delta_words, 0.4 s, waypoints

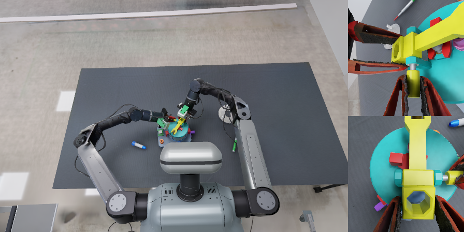R 29 1013 421, -32 80 -51, -84 0 54, 28. L -24 1010 423, 85 52 6, -39 70 -60, 12. Camera 1189, -2 92 40, 100 2 0

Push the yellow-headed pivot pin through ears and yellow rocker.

R up 3 away 1 cw 1 close 28 L right 6 near 4 tipaway 0 close 12
